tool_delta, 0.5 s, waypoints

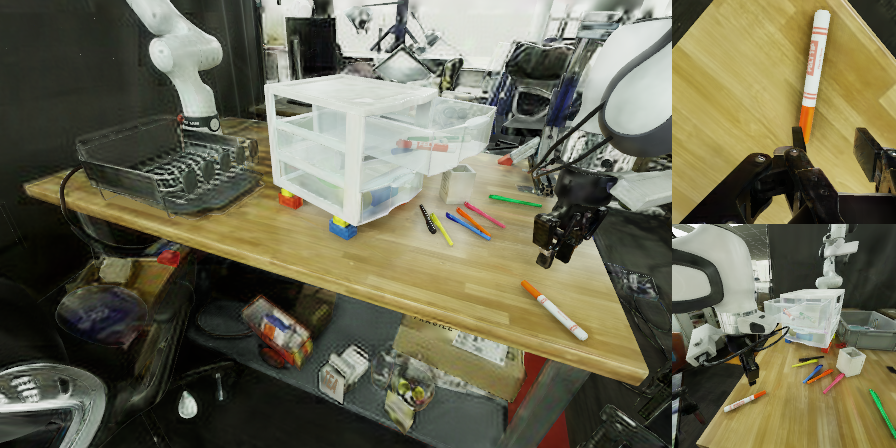R 382 346 442, -1 100 -7, -93 -3 -37, 37. Camera 445, 1 54 84, 100 -1 0

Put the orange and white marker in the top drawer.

R524499539503503512501
